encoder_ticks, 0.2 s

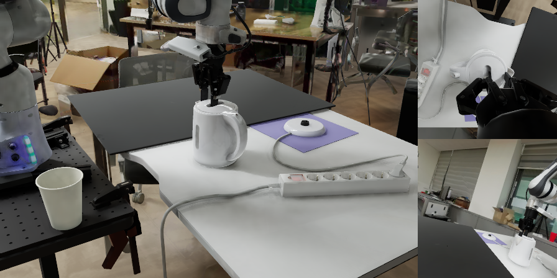R joints -64 11 47 -136 -6 143 -19, 483 -125 138, 0 8 -100, -11 99 8, 42. Camera -125 -1071 525, 49 77 -41, 84 -54 0
1325,2178,2582,498,1978,3674,1837,42

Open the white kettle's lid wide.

1250,2225,2608,578,2124,3541,1676,1
